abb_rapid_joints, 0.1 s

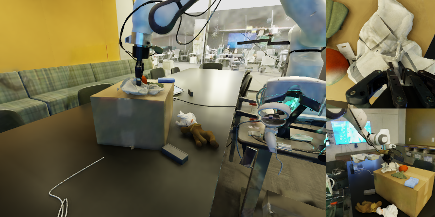R joints 17 35 8 -93 -6 134 -3, 658 297 321, 10 5 -99, -51 86 -1, 12. Camera 185 887 483, 46 -81 -37, -87 -50 0
MoveAbsJ [17.4,35.1,8.1,-92.7,-6.4,134.5,-2.7], vmax, fine, tool0;
g_MoveTo 12.0;

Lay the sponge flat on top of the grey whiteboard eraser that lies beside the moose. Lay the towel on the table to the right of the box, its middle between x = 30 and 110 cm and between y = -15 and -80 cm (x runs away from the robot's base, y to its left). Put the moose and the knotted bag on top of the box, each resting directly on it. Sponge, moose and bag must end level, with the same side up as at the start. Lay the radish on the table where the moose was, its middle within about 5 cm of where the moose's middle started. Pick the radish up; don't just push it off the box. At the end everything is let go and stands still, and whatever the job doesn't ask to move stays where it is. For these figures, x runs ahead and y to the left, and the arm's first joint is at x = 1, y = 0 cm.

MoveAbsJ [16.6,29.6,9.3,-91.3,-5.3,127.4,-3.4], vmax, fine, tool0;
g_MoveTo 0.3;
